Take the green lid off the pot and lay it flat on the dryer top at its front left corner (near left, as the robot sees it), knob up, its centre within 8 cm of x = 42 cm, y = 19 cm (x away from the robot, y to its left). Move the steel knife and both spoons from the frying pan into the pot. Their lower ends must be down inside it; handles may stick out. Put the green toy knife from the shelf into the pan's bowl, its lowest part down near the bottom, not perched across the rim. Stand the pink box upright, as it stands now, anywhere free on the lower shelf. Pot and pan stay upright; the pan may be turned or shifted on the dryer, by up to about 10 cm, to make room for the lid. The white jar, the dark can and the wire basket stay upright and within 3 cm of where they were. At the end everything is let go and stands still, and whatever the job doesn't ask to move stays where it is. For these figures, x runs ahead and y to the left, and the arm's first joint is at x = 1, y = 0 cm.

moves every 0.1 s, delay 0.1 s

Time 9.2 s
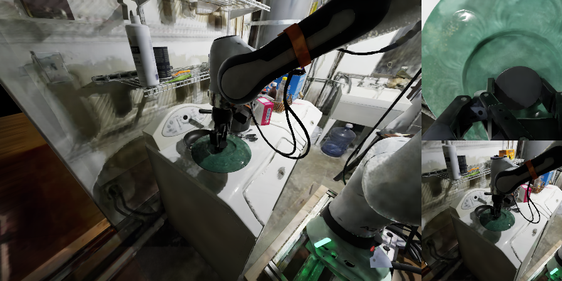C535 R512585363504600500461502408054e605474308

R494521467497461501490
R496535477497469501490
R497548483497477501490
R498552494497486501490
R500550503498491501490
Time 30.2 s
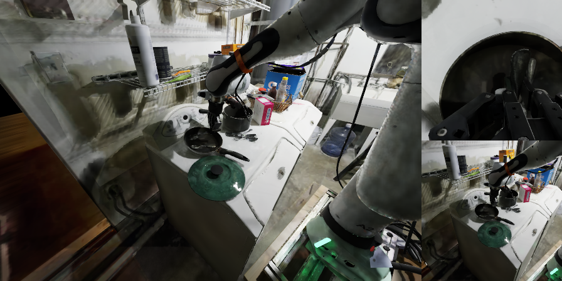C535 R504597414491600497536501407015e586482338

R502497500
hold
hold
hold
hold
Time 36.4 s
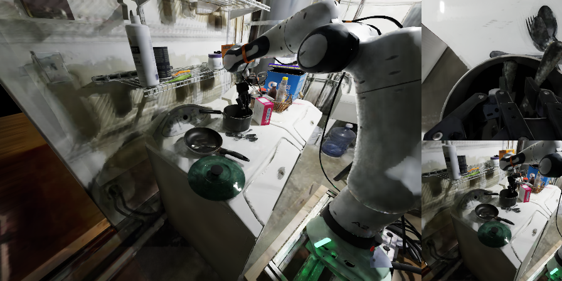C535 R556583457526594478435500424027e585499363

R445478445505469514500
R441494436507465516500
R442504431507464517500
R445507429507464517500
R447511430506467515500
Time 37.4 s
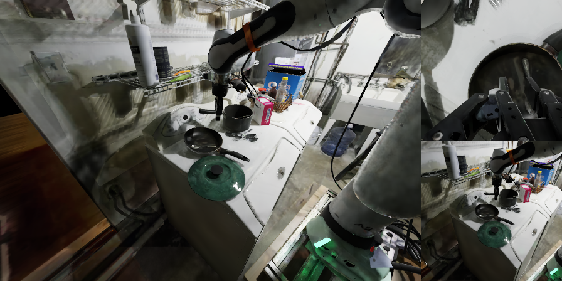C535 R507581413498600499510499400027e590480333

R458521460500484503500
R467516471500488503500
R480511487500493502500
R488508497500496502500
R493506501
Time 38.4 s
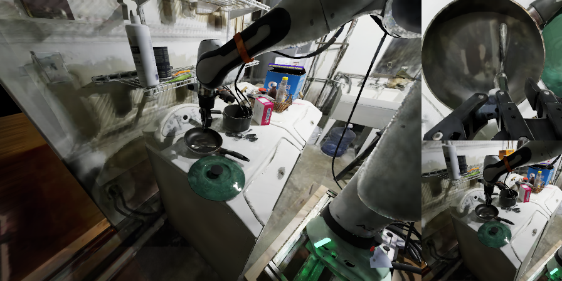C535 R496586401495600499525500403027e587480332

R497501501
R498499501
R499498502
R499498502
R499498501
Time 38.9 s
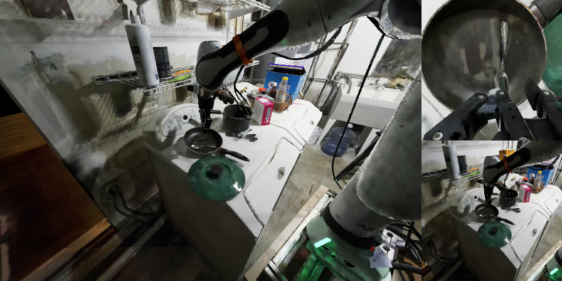C535 R495587401495600499525500403027e587480332

hold
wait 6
R503510501501500502500
R504520502503500505500
R507539504506500510500
R511554505508501513500
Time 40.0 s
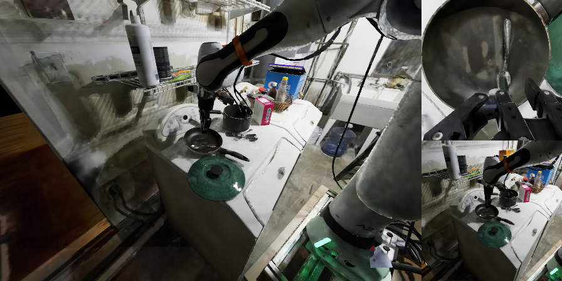C535 R494590402490600500525503403027e587481333

R513557503507501511500
R513554501505501507500
R509539499504500504500
R504527499503500503500
R502518500502500502500
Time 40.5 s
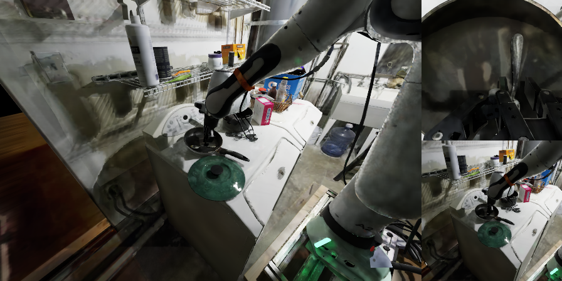C535 R497608403482598505524509403027e585482336

R502514500
R503509500
R503506500
R503503500
R503501500
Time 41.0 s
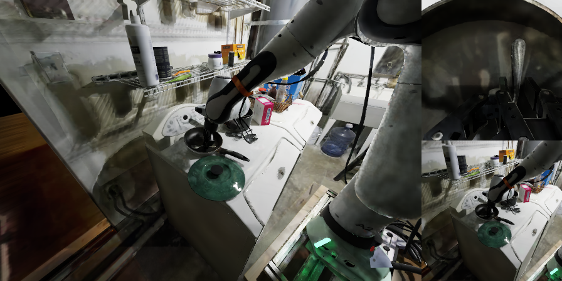C535 R496612403481598505524509403027e584483339

R503501500502499501473
R503500500502499501473
R504500499502500501476
R504500499502500500486
R504499498501500500492
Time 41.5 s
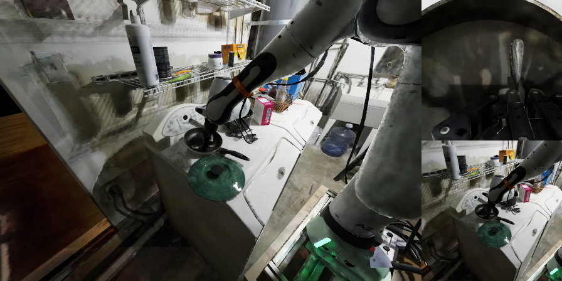C535 R496612404480598506524511404008e584483339

R504498498501500500492
R504490498500500499492
R503483498
R502471499
R501461498
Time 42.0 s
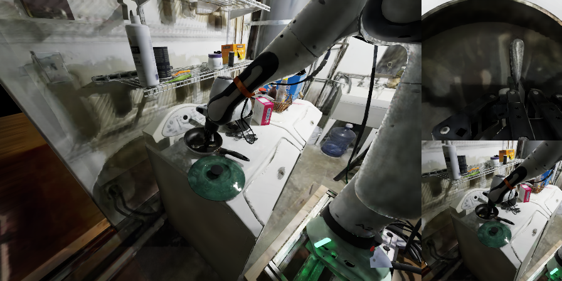C535 R497610404479598508524512404008e585482337

R502462497
R501465497
R500476498
R499486498
R499493498
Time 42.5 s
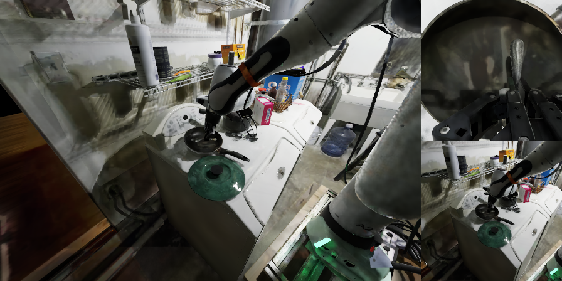C535 R498601404479597509524513404008e588480332

R498496499
R498496499
R497495500
R497496501
R498497501
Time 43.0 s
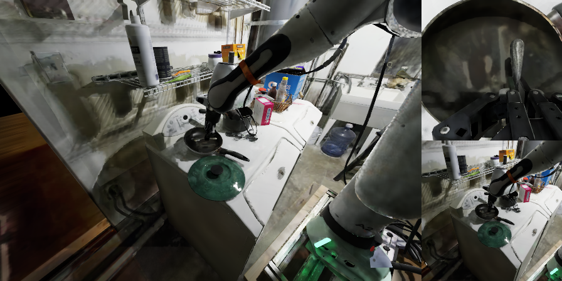C535 R498600403480598507524512404008e589480332

hold
hold
hold
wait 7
R509493503498502499492
R519484507495504497492
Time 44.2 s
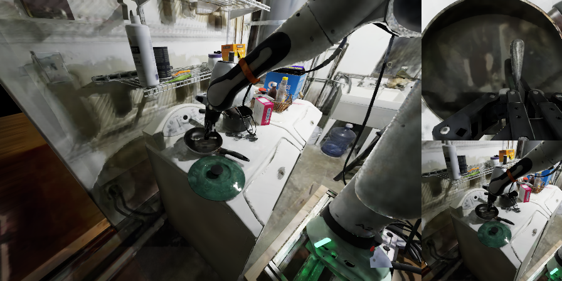C535 R497599403481598506524511403008e589480332

R535469520492508494492
R548455532491512492492
R555450547494514491492
R556452557497515490492
R555458563499515489492
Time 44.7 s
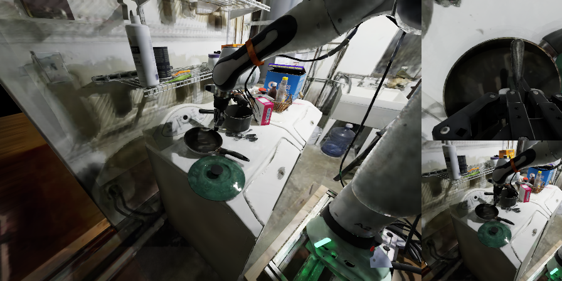C535 R511588413489599498514500401008e592479332

R554463566500516487492
R551467569501516487492
R549470573501517486492
R546476577504516486492
R545479581506516486492
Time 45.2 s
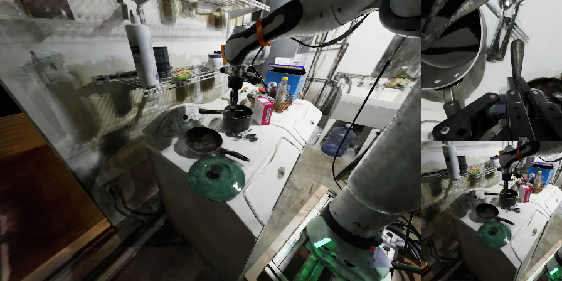C535 R533574436501600499497499400008e594480337

R542487586511514485492
R540492589516513485492
R534503584518511485492
R528512579519509486492
R515531558515507491492
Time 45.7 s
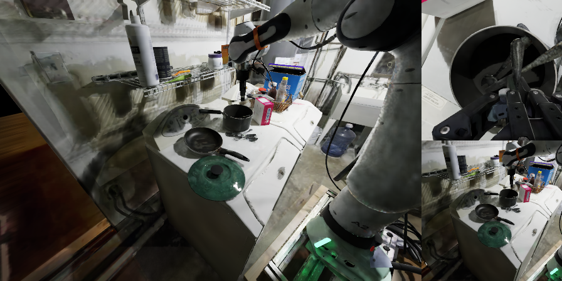C535 R551570464519598511485514402008e591487350

R504546539511505495492
R498556523507503497492
R496559515506502498492
R497556510506502499492
R497551508506502499492
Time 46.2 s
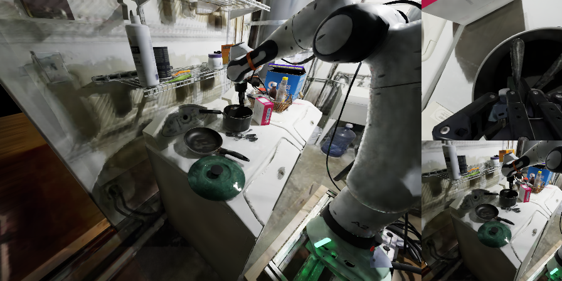C535 R553590474525595517483521404008e587494359

R498539506505502499492
R498530505505502499492
R500527505504502499492
R499522506505501499492
R499513506505501499492
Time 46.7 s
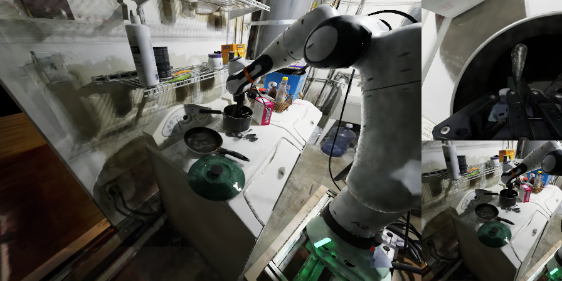C535 R553601475525595517483521404008e586497362

R500508505505501499492
R501505504505502499514
R501504504505502499514
R501504504505501499513
R499502505505501499500
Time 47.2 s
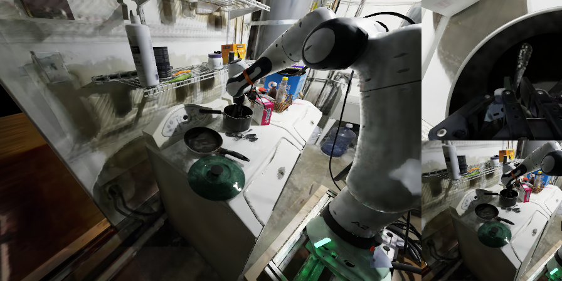C535 R553603475525595517482522404019e585498363

R498501503504501499500
R497500502
R498499501
hold
hold
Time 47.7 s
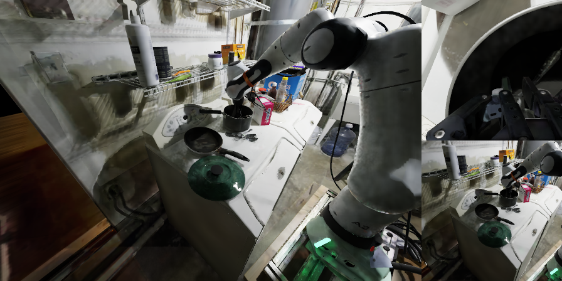C535 R553604476526594521482526405021e585498362

hold
hold
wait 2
R500487500
R499475500
R499450501
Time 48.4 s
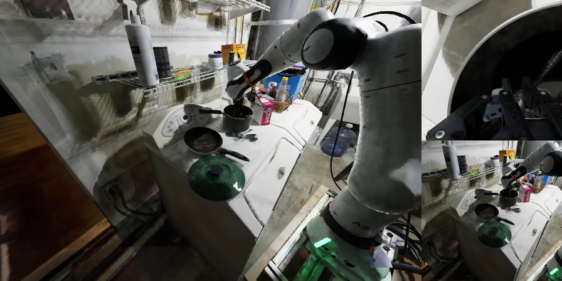C535 R553603477526594522481527405021e585497362

R500429499
R495414495497498501500
R489408490495496503500
R471415481491490508506
R457425475488486512506
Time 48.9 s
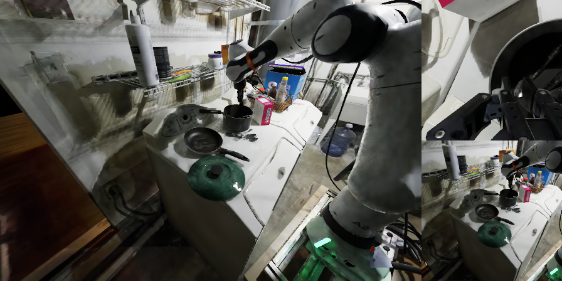C535 R551578478524594524482529406022e587493357

R445434471486482516509
R440440471485479518505
R438442471484478519509
R438442472484477519506
R435443474486476520509
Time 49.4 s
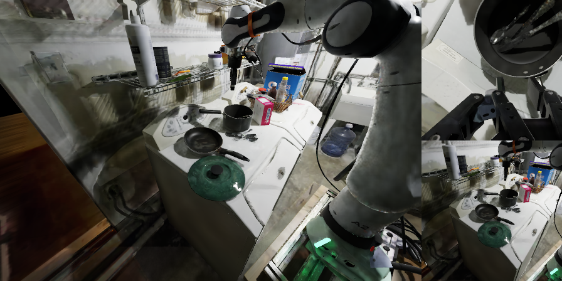C535 R531553468502599514497514401036e587490354

R431446477488475522505
R426452479490474525500
R423457480492474527500
R420462481495473529500
R419465481497473531500
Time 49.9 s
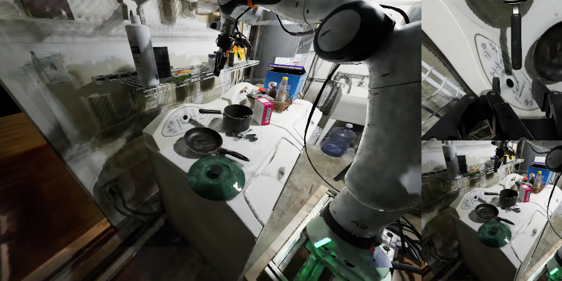C535 R505534458474596501521506402043e585494358

R421468481499474531500
R423469484500476531500
R438474489501481526500
R452478493501485521500
R471483498501489515500
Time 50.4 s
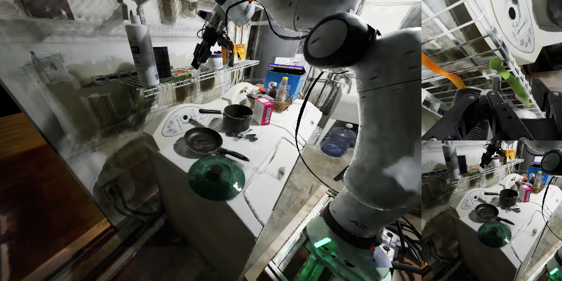C535 R479525451446584489542515410043e582500363

R484486500501492511500
R491488501500494508500
R494489501500495507500
R495490500500496506500
R495491499500496505500
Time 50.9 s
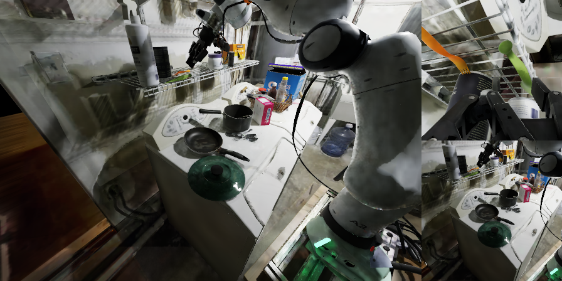C535 R474524451441580487545519412043e580502365

R497493499500497504500
R498496499500498503500
R499499498
hold
R500501498
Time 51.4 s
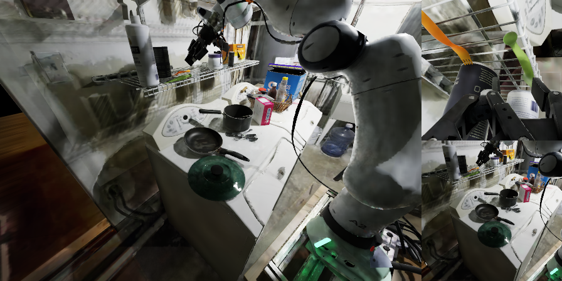C535 R473521451438577485546521414043e580503366

R501501498
hold
R501501499e499501500
R501501499e499501500
R501501499
R501501499
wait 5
R494506493500496499500
R487512486500493499500
R478524476500488499500
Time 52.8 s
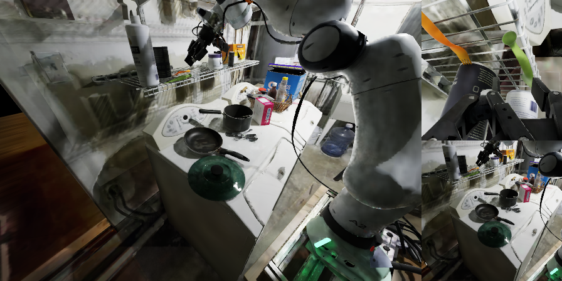C535 R472522450438577485547521414043e580503366

R471534470500486499500
R476536476500489499500
R483533485500493500500
R490525496501497500500
R495519501
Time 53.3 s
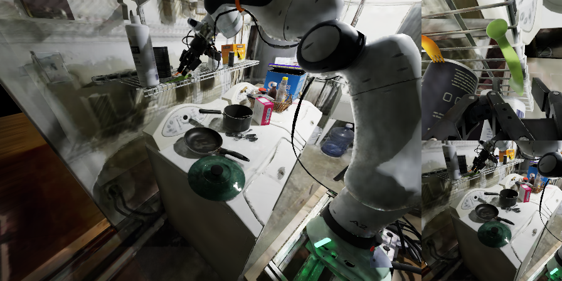C535 R465533441441578476558520421043e578503365

R497511502
R499505502
R499501502
hold
R500498501501499501460
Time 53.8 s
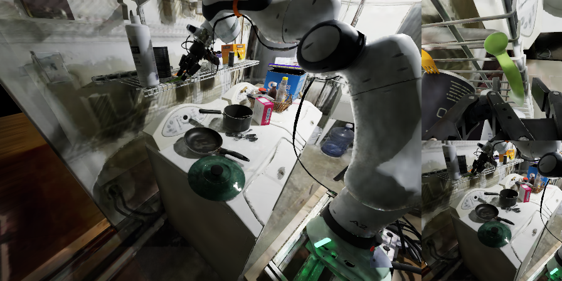C535 R464536441442578476558520421043e578503365

R499498501501499501460
R499498501500499501460
R499498501500500501470
R499498501500500501479
R499499500500500501486
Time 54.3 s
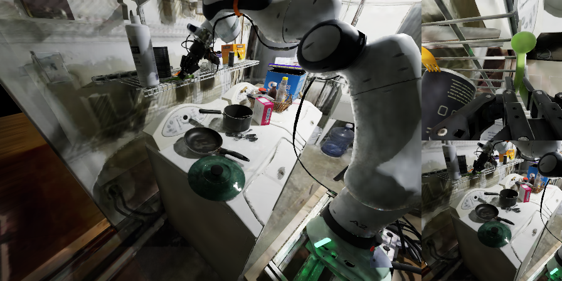C535 R464536441441578477558521421014e578503365

R499499500500500501486
R499499500499500500486
R503492497
R506485495
R509480493
R511477492
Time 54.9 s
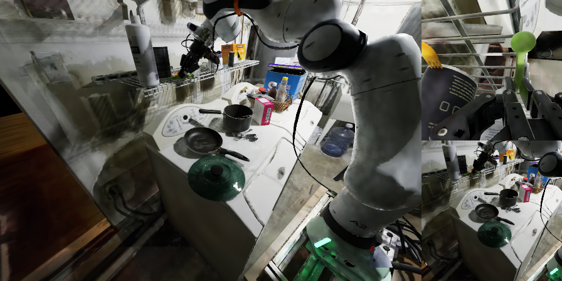C535 R464533441440577477558522421014e579502364

R510483492
R509490492
R506496493
R505500494497500498490
R505500494497500498490
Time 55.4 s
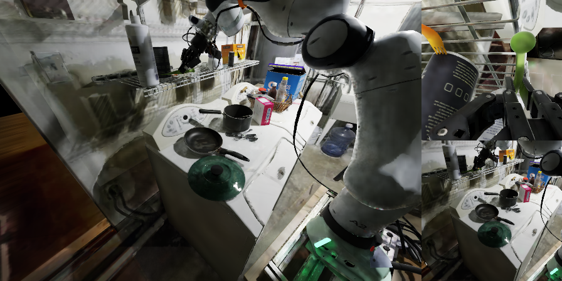C535 R466529441439577478558523422014e580501363

R505500494497500498490
R505500495
R503499497
R502499498
R501499499
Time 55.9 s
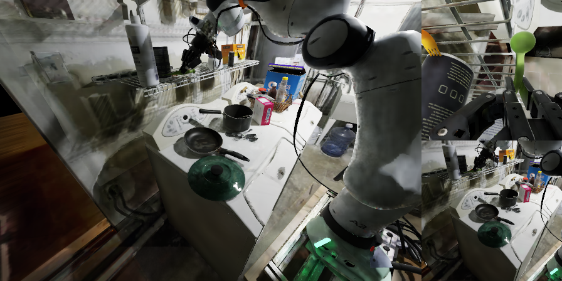C535 R467529439441577476558521421014e580501363

hold
hold
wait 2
R510501492500502500490
R520502485499504501490
R533511474497508502490
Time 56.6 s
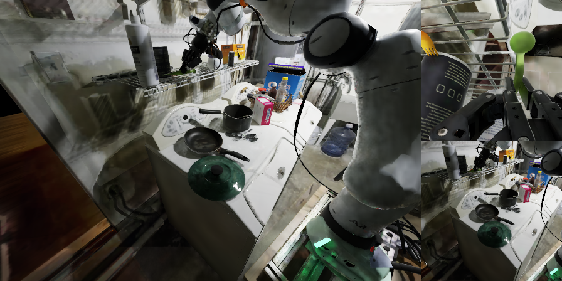C535 R468529438441577475558519421014e581499362

R531512477499508502490
R541525468499511502490
R543544463498514502490
R546561458496516503490
R548574456496518502490
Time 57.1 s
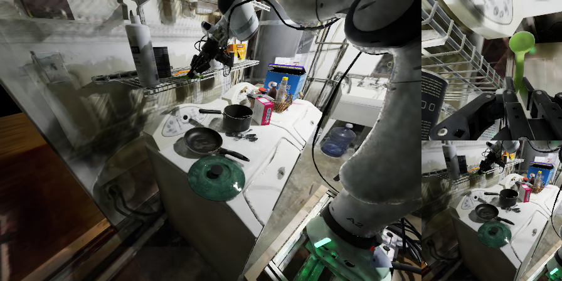C535 R478534428435571475547513413014e591486348

R549579456496519502490
R548579458497520501490
R547577460498520501490
R538578469499516501490
R530580477501513500490
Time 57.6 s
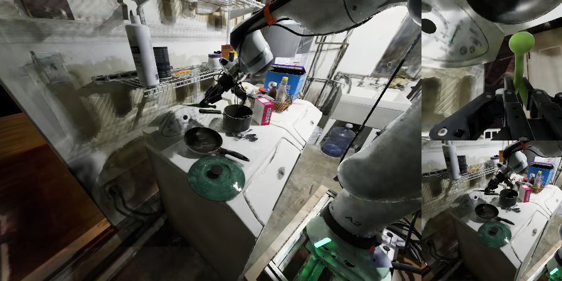C535 R492563413427566482526502403014e597478330

R514583491503508500490
R500585500504504499490
R489577505504500499490
R483570508504499500490
R483553510504498500490
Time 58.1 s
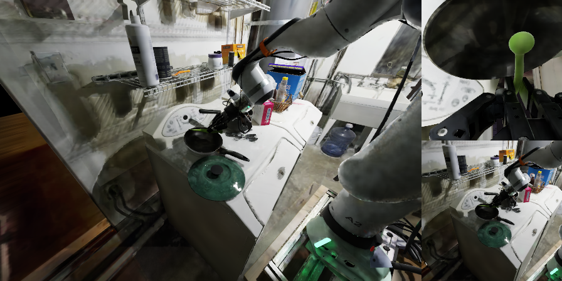C535 R499592406426566489515500401014e596478333

R484538512504498501490
R485525514504498501490
R486519514505499501490
R488513513505499500490
R489509511505499500490
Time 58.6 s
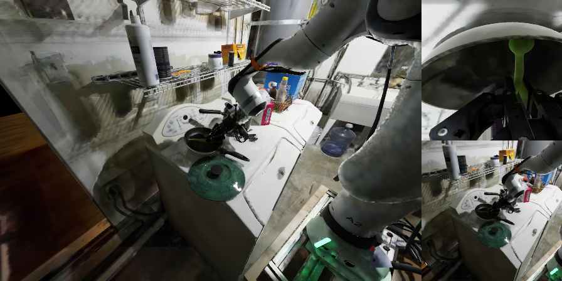C535 R498605406425565488516499401014e593483343

R489505510505499500521
R490504510505499500521
R490504510505499500520
R490504510505499499512
R491504508503499500500
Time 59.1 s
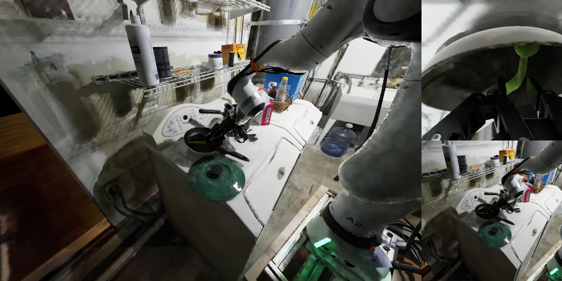C535 R497605408425566489516502401035e593483344

R493503505
R496503503
R500502502
hold
hold
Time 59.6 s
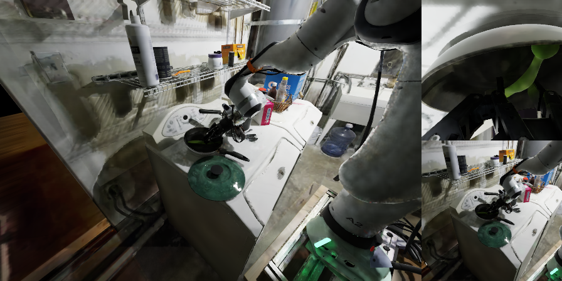C535 R495607409425566490517503401035e592485346

R502498500
R502498500
R502498500
R502498499
R502498499
R502498499
R502498499
R505486500500502499500
R509474500500504498500
R520455504499510497500
R531440506498515495500
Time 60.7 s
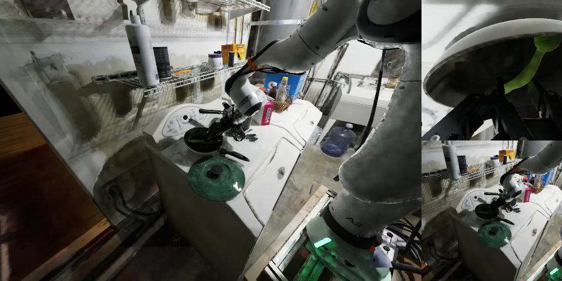C535 R495602411425566493513504401035e593483342

R550441515497521493518
R565448522496526491518
R575460528495529490529
R579469531495530490520
R578475533495531491526
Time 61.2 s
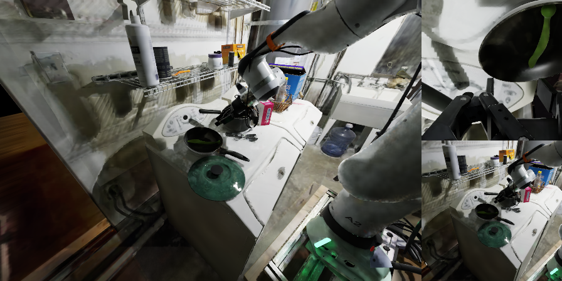C535 R515583424431571514482502402064e598476325

R577477534495531492518
R576479535495531493521
R575480536496531494515
R575482536496531496506
R575484537497530498500
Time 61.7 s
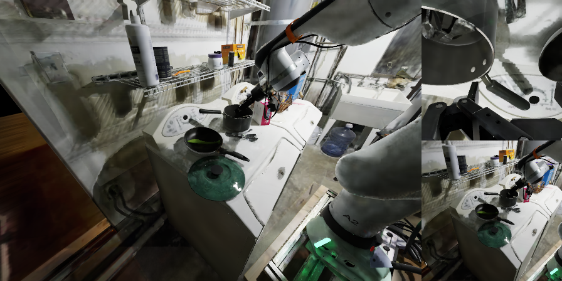C535 R541574439445576534449501414088e601475317

R575486537498530499500
R576488538498531500500
R575488539499531500500
R573487541499530501500
R568487541499529501500
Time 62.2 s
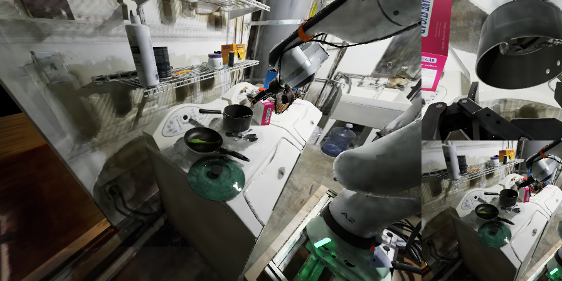C535 R573568455465577553418502443088e602475316

R564489542499527502500
R550494536499522502500
R536498530499516502500
R519502521499510502500
R507503515499506501500
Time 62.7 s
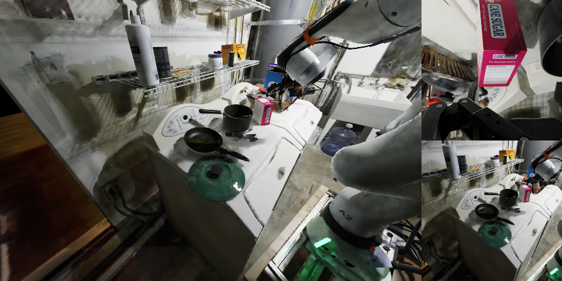C535 R592563465478577561406501465088e603475319

R501504510499503501500
R498504508
R498504507
R498504507
R498504506
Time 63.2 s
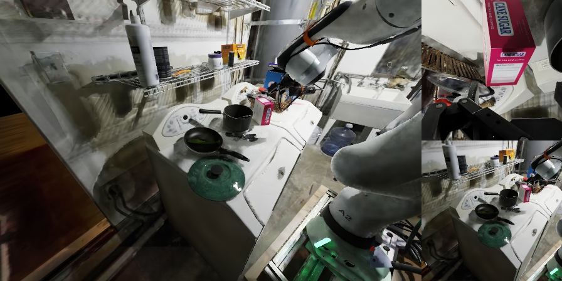C535 R593563466480577561405500468088e604475321

R499503505
R500502503
hold
hold
hold
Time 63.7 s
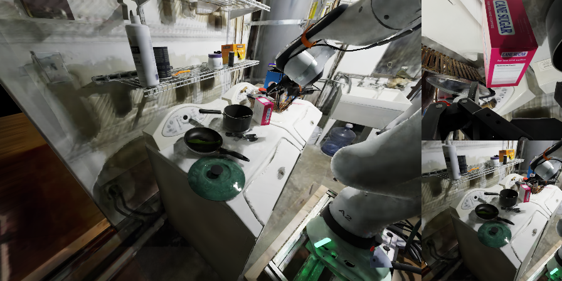C535 R593565468480577561405500469088e604475324

R500499498
R500499498
R500499498
R500499498
R500499498
R500499498
R500499498
R499512499502502497500
R498526500505505495500
R496541504505506494500
R494553507505506494500
R494553514503505496500
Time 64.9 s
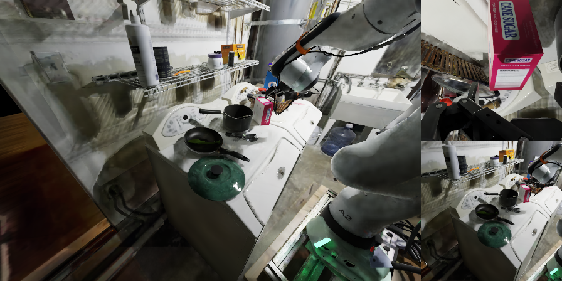C535 R592571469487574566404507474088e604477328

R495549519502503497500
R497541522
R498533524
R500522520
R502514515
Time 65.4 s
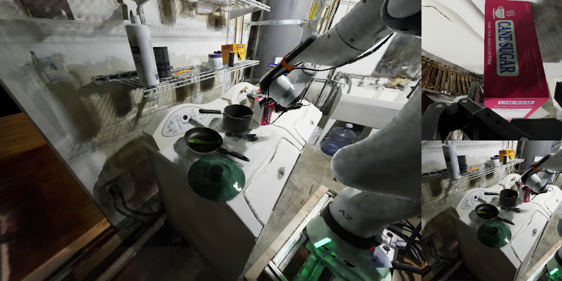C535 R590584473491574567403509477088e606480340

R502507510500500500460
R502504506500499499460
R501503504500499499460
R501504503500499499460
R501504503500499499460
